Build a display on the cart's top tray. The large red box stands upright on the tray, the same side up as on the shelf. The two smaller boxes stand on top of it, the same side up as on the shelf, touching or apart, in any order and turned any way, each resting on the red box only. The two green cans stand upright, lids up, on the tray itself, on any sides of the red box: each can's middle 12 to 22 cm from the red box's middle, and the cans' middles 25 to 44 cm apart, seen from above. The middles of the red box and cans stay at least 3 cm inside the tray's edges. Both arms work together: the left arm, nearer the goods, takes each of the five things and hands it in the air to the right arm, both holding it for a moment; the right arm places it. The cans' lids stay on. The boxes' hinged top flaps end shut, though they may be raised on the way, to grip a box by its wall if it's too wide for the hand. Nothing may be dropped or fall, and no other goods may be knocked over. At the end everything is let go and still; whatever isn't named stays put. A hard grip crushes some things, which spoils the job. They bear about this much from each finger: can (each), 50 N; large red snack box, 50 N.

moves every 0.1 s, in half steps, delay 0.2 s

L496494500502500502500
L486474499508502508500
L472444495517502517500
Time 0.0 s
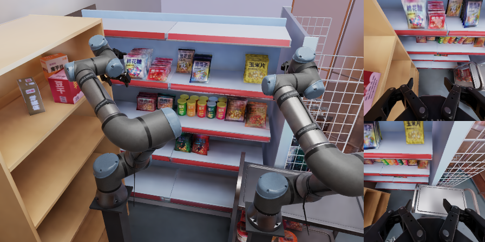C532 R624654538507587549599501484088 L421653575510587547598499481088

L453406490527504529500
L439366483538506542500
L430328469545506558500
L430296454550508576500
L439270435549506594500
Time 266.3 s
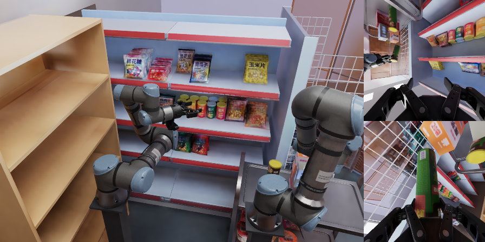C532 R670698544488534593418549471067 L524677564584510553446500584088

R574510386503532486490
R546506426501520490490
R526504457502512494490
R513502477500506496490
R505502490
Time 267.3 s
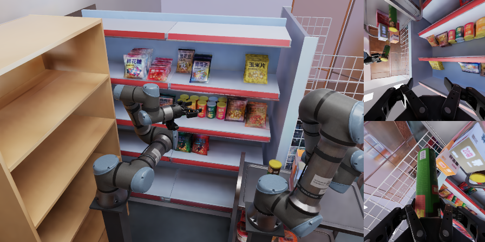C532 R684700524509532594419557488067 L524677564584510553446500584088

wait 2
R508506504500500504490
R528526509499502510490
R561560515497506522490
R595602519494510534490
R623648522492514546490
R643690519491518557490
R649726510489520563490
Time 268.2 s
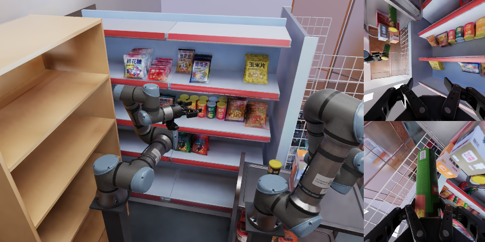C532 R692708526508534594414549490067 L524677564584510553446500584088

R614686506493516550490
R608702497493518552490
R596708489493518552490
R587716484493518552490
R573706480492516548490
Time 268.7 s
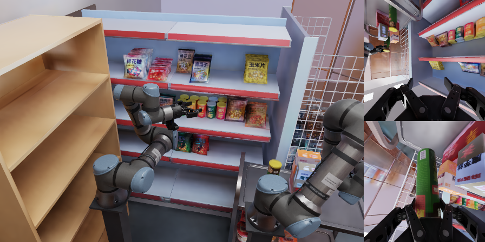C532 R711737527507540591403523497067 L524677564584510553446500584088

R553666481494514538490
R533614486497510526490
R518570491499506516490
R508538494500502508490
R504518498
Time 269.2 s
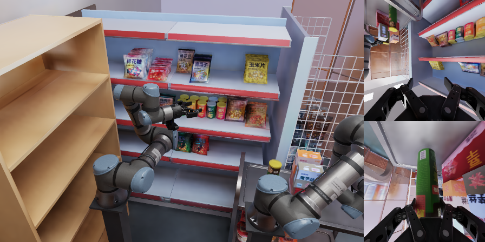C532 R720762525505544590400503504067 L524677564584510553446500584088

R502510498
R500506500
R500504500
hold
hold
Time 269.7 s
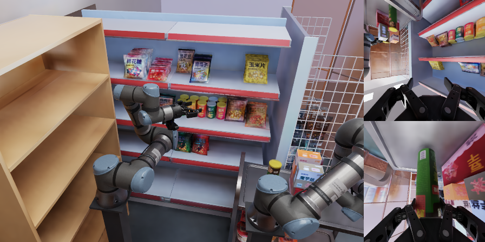C532 R721764524504544590400501504067 L524677564584510553446500584088

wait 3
R500500500
R500502500
R500504500
R500506500498500500490
R500508500
R500510498
R498510500
R498510500
R498510500
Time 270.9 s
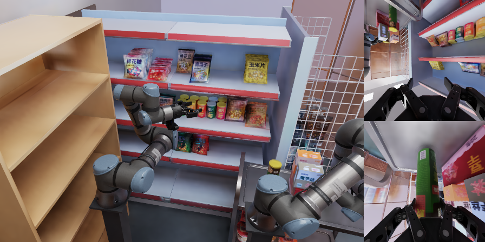C532 R721765524504544590400501504067 L524677564584510553446500584088

R498510500
R500510500
R500510500498502500490
R500510500
R500510500
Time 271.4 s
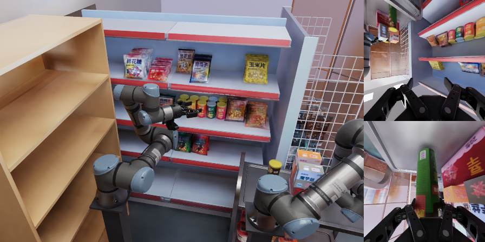C532 R720767524504545589400501504067 L524677564584510553446500584088

R500508500
R500508498
R500508500
R500508500
R500508500
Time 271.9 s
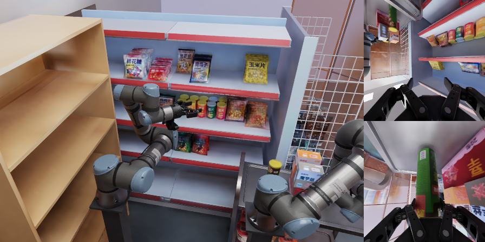C532 R720768524505545589400501505067 L524677564584510553446500584088

R500508500
R500508500
R500510500
R500510500
R500510500
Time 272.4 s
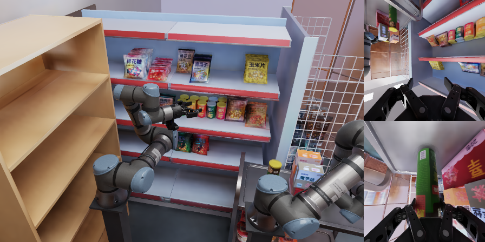C532 R720769524505545589400501505067 L524677564584510553446500584088

R500508500
R500508500
R500508500
R500508500
R500508500
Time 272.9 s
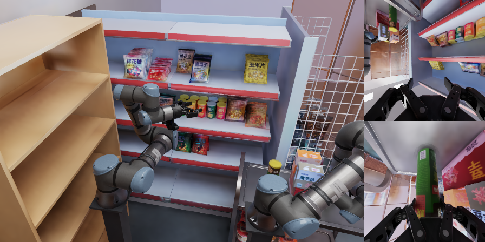C532 R720770524505545589400501505067 L524677564584510553446500584088

R502510500
R502510500
R502510500
R500508500
R500508500
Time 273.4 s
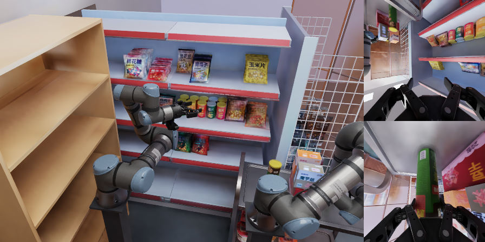C532 R720771524505545589400501505067 L524677564584510553446500584088

R500508500
R500506500500500500515
R500504500500500500515
R500504500500500500514
R500502500500500500515
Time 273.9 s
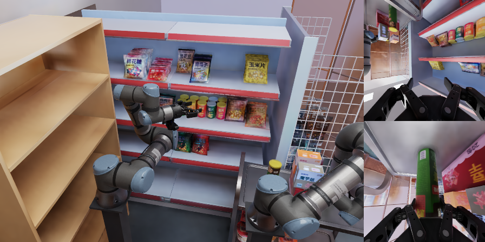C532 R720772524504545589400501505067 L524677564584510553446500584088

R500502500500500500514
hold
hold
hold
hold
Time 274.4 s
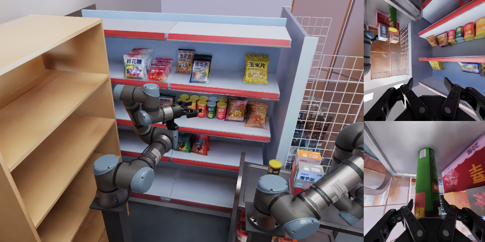C532 R720773524504545589400501505082 L524677564584510553446500584088

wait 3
R500498500
R500496498
R500494496
R500494494
R502492494
R502492494
R500492494
R500492494
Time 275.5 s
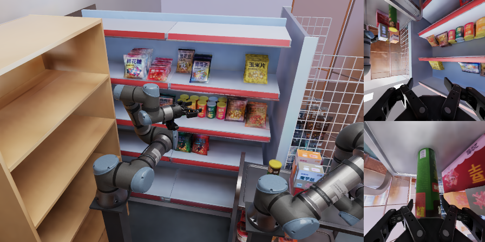C532 R720772524504545589400501505082 L524677564584510553446500584088

R500492494
R500492494
R500492494
R500492494
R500492492
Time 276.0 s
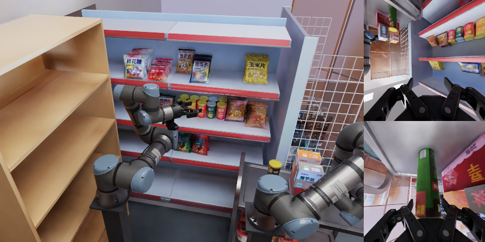C532 R720771523504545589400501505082 L524677564584510553446500584088

R500492492
R500492492
R500492494
R500492494
R500492494
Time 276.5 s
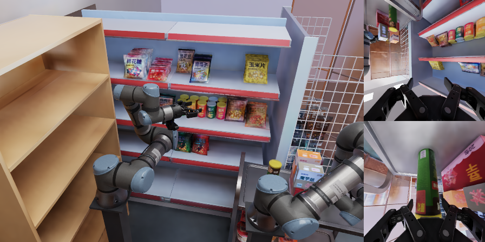C532 R720771522504545589400501505082 L524677564584510553446500584088

R500492494
R500492494
R500492494
R500492494
R500492494
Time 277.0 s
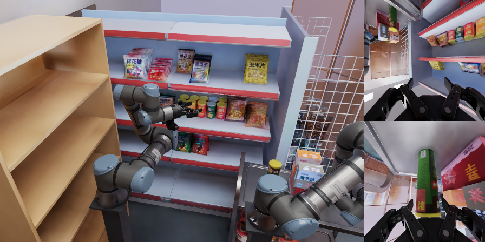C532 R720770521504545589400501505082 L524677564584510553446500584088

R500492494
R500492492
R500492492
R500492492
R500492494
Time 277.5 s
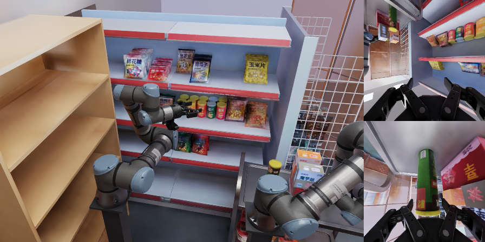C532 R720769520504545589400501505082 L524677564584510553446500584088

R500492494
R500492494
R500492494
R500492494
R500492494
